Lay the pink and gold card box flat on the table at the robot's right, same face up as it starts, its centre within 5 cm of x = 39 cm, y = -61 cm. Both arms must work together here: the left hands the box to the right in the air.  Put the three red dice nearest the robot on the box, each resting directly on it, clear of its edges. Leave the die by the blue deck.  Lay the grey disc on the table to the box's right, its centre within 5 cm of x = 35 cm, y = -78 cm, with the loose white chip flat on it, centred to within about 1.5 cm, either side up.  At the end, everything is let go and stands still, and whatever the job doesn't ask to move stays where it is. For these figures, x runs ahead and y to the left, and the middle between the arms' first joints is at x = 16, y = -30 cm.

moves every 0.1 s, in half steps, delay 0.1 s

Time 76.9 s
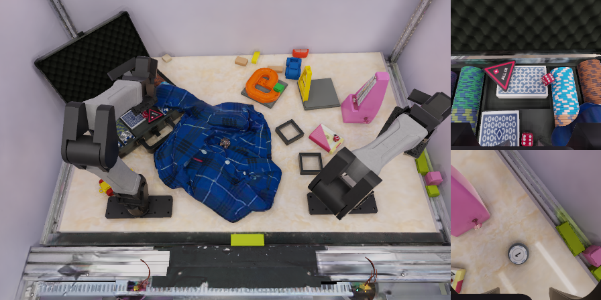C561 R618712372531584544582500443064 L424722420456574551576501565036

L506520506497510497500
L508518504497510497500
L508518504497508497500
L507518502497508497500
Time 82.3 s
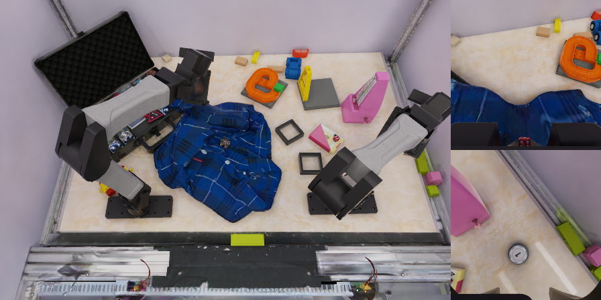C561 R618712372531584544582500443064 L481703412520574565596499472013

L583468504510528493490
L588470500510530493490
L605470495512536490490
L584472499510528491490
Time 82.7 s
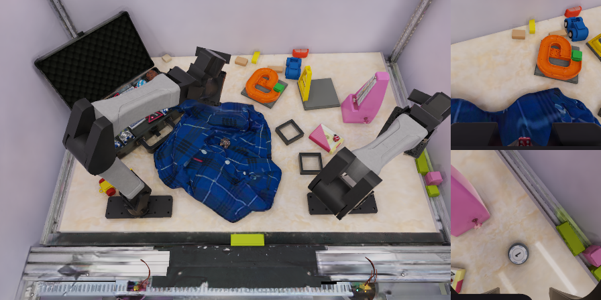C561 R618712372531584544582500443064 L492703411529573562591498459013

L585470497510528491490
L591470497510530491490
L606470492512534492490
L615472487510538491490
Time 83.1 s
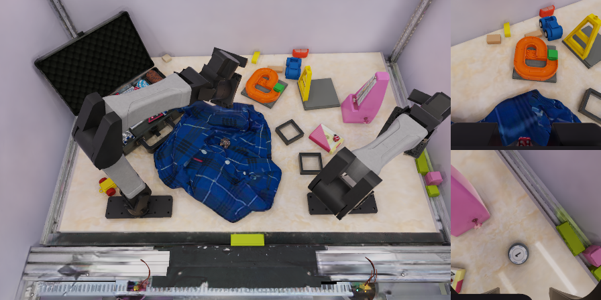C561 R618712372531584544582500443064 L503703409537572558585498448013

L615472485510538491490
L609472487510534491490
L608472483510534491490
L609474481510536491490
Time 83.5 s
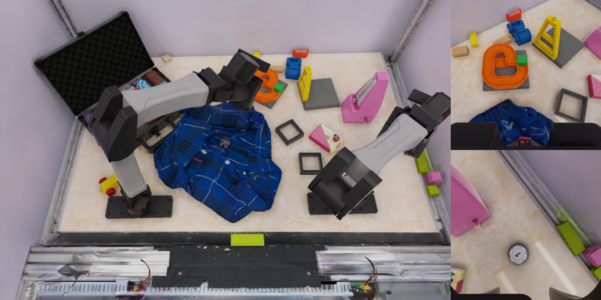C561 R618712372531584544582500443064 L518703406547571552576498435013

L609474479508536491490
L611476478508536491490
L612476476508536491490
L611478474508536491490
